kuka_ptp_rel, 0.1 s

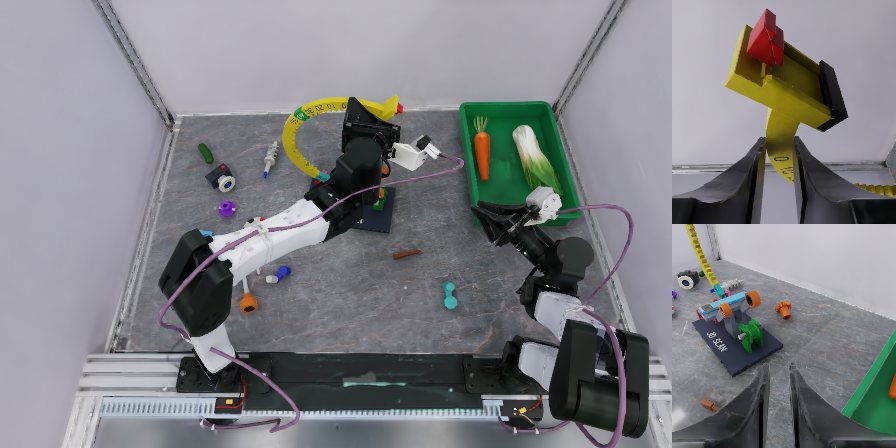R joints -14 65 11 69 -53 11, 296 -233 202, 75 64 14, 65 -76 0, 13. L joints -49 101 80 23 -42 95, 423 17 355, 99 -14 2, 3 6 -100, 20. Camera -149 24 948, 48 4 -88, 1 -100 -4

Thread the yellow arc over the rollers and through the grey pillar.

R: GRIP(12.8)
L: PTP_REL {A1 0.46, A2 -0.53, A3 -0.52, A4 0.00, A5 0.43, A6 -1.65}
L: GRIP(4.3)
